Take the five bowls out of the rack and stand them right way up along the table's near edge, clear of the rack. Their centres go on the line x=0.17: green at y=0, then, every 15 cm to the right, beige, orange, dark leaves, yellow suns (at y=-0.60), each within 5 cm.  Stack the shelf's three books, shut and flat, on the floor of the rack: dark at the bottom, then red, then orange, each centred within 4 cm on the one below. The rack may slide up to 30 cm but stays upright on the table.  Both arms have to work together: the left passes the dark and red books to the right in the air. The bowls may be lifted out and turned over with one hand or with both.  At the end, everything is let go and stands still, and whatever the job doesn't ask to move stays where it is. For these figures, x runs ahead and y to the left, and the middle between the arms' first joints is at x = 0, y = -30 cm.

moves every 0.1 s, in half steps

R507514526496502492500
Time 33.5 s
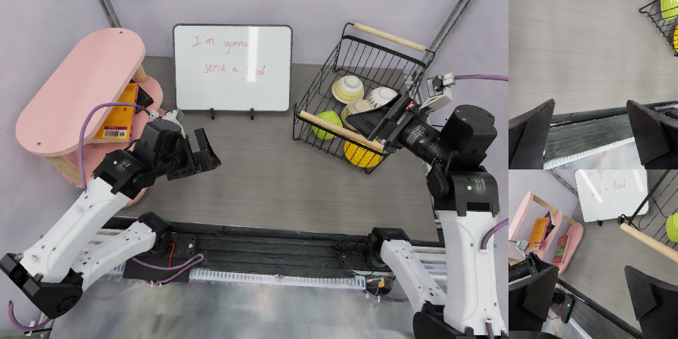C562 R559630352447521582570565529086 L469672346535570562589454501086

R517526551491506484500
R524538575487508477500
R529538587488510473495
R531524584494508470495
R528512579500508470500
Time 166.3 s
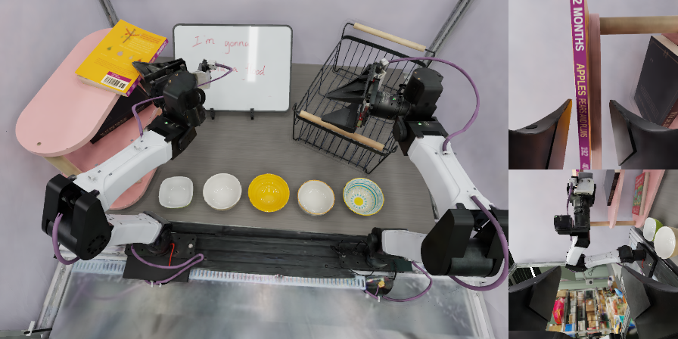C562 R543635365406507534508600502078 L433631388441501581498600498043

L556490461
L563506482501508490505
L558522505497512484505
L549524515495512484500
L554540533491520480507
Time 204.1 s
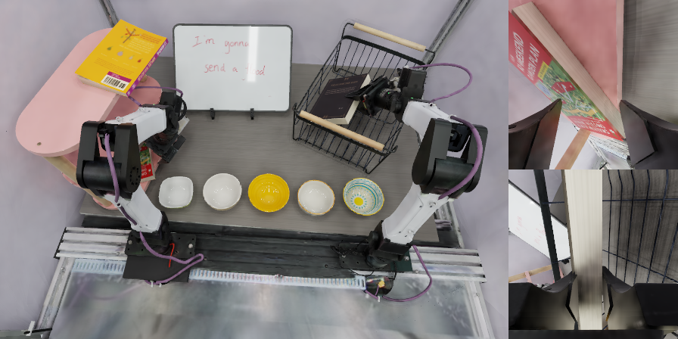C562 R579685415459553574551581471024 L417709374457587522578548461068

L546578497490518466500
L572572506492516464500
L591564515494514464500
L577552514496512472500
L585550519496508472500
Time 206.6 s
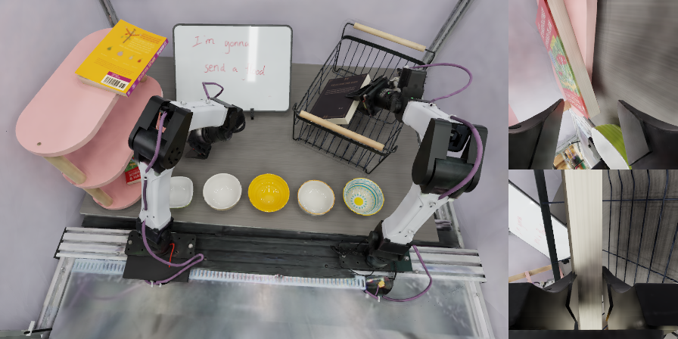C562 R579685415459553574551581471024 L440706378422558524558581491063

L485506485521476549500
L475508483514482541495
L469510484510488532495
L465510482503492524500
L465510484501494518500
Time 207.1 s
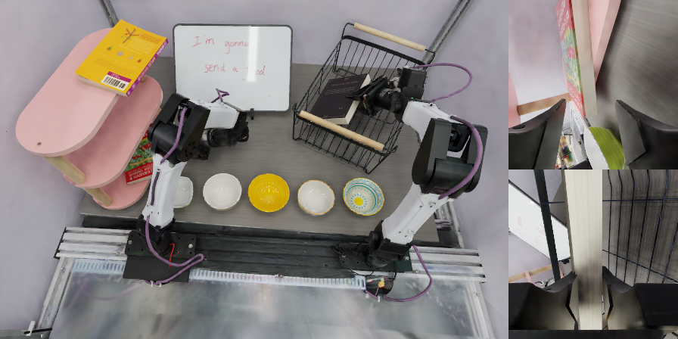C562 R579685415459553574551581471024 L439706378412542523544589507058

L463518482495496518500
L463522480493496518500
L459526478489496519500
L463526478489496517500
L469522480489496515500
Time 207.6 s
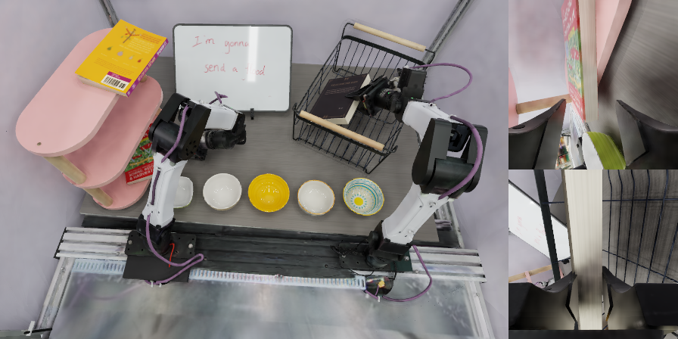C562 R579685415459553574551581471024 L436707377410537523540591510058

L475520481489498511500
L477518481487498511500
L477518481487498511500
L479518481487498511500
L481516483488498509500
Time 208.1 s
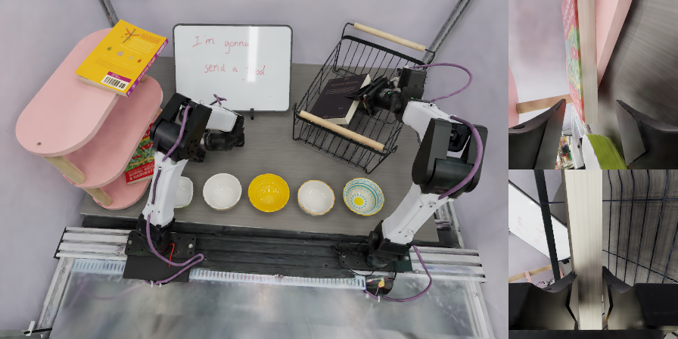C562 R579685415459553574551581471024 L435708376409535522538592509058

L487510489490498507500
L494500494
hold
hold
hold
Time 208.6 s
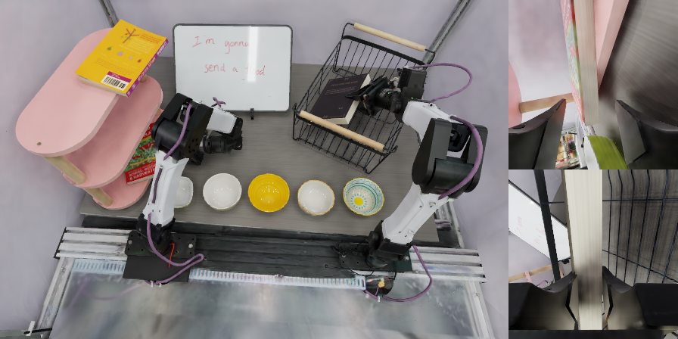C562 R579685415459553574551581471024 L433710375408534520535593505058

hold
hold
hold
L506498504495504486500
L508498506487510475500
L508496508482514463500
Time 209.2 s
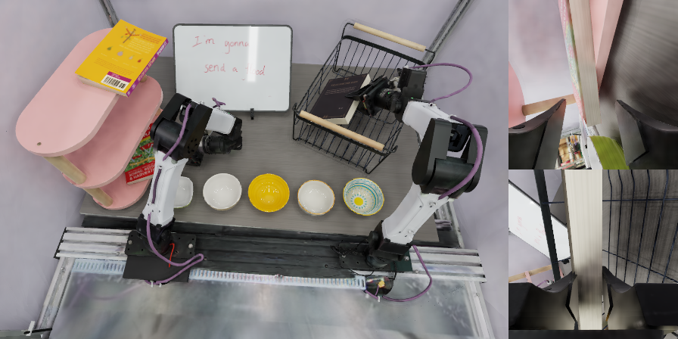C562 R579685415459553574551581471024 L433710374409536520537593499058

L513492511481516453500
L511494523483518449506
L510504528479522447506
L502512534477526447506
L498514538479528447500
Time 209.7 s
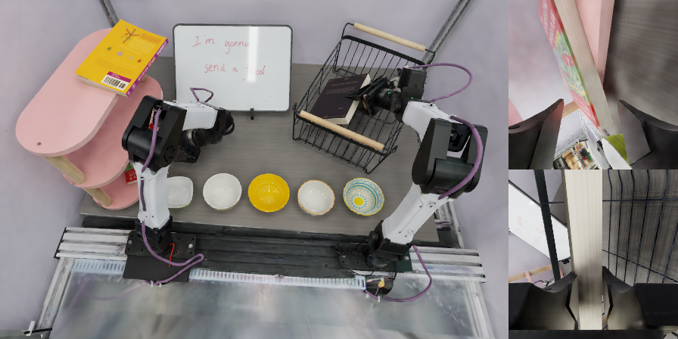C562 R579685415459553574551581471024 L430708376422559520557581484064

L497512548483532447500
L497510554485534445500
L495508558487536445500
L495506560487538445500
L491508561491536450500
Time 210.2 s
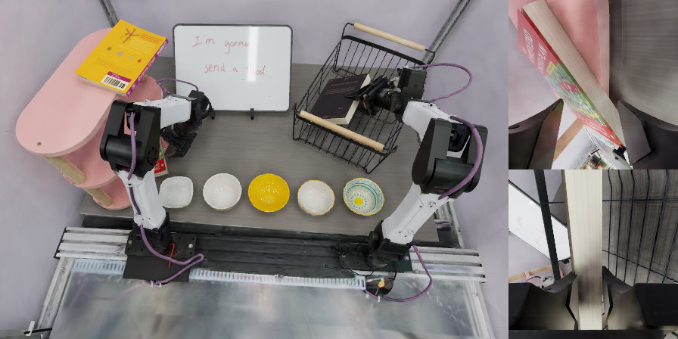C562 R579685415459553574551581471024 L423710380442580516573560467064

L487508563498534456500
L499518558504528466500
L511524555510522471500
L538534542510520469500
L561548525504516462500
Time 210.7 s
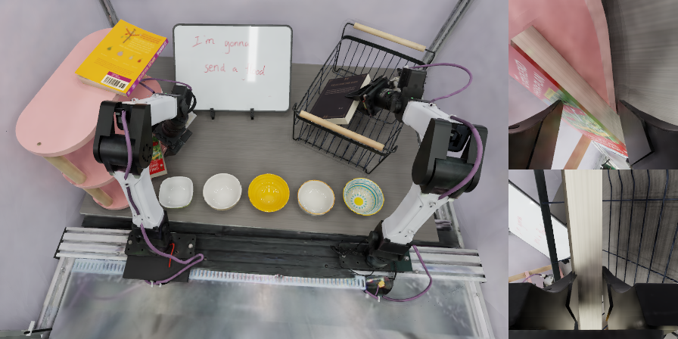C562 R579685415459553574551581471024 L420713383454588515577548458065

L587550515502514460500
L613556514501514454500
L625554513501514454500
L637552514502512456500
L641552514502510456500
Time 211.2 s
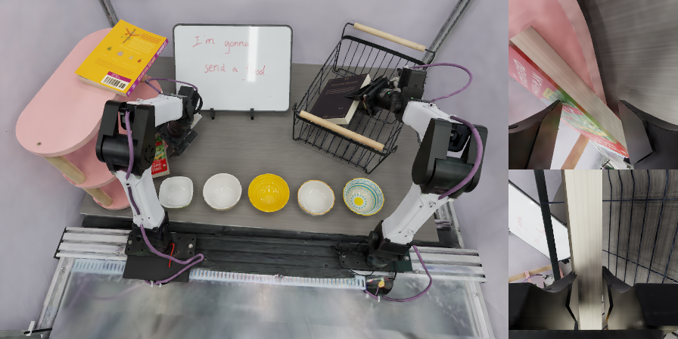C562 R579685415459553574551581471024 L425713383454587517576548456066

L641550514501508454500
L633546513504506456500
L629542513504504458500
L597498519507502476500
L563456523510500491500
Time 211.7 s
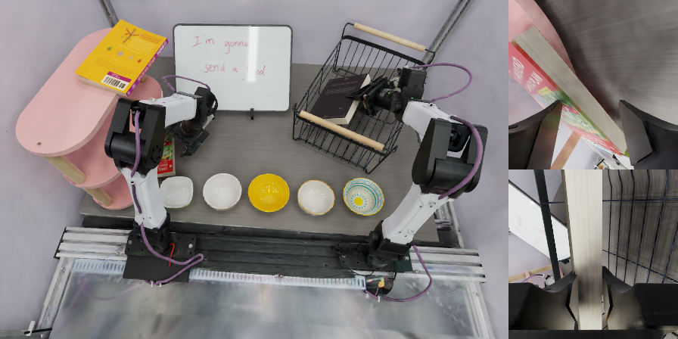C562 R579685415459553574551581471024 L434713384455587519575548456066

L549452515516492505500
L532456506521484521500
L519470489526476533500
L515476481528472537500
L509480481532472540500
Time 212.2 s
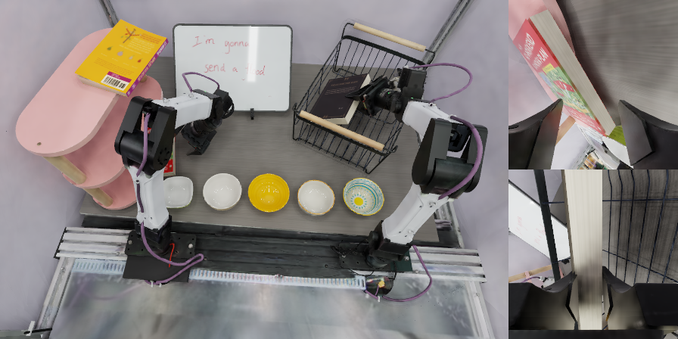C562 R579685416459553574551581471024 L440708382441578521571562467066

L505480486536472540500
L504482494540474544494
L502486500540476544494
L502488504541480546494
L500490504539482548500
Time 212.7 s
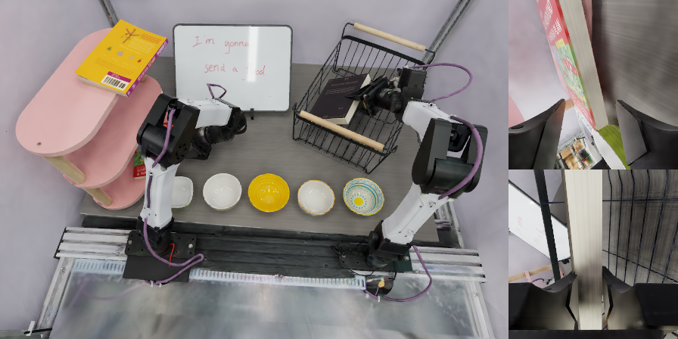C562 R579685416459553574551581471024 L440708378419554521553584487059

L492492504534486538500
L488494505528492527500
L482492503521494517500
L484492505517498511500
L484502503513498509500
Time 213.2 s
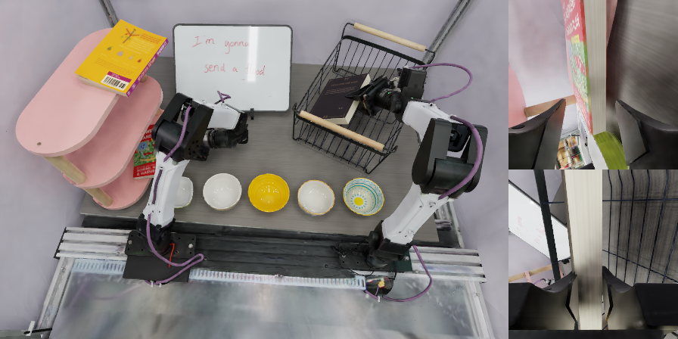C562 R579685416459553574551581471024 L438708378411538523540592501059

L484508501508498508500
L482510499506498508500
L482510497504498508500
L488508497502500506500
L492506496
